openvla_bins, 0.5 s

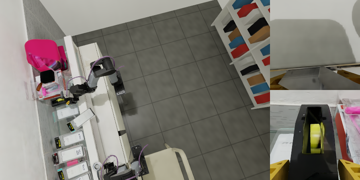R -515 67 1143, -87 38 32, -33 -92 21, 58. L -231 608 1146, -69 30 66, -22 -95 21, 44. Camera 1418, 0 -24 -97

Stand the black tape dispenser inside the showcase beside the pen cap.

127 129 128 128 128 128 45 128 128 128 128 129 128 111
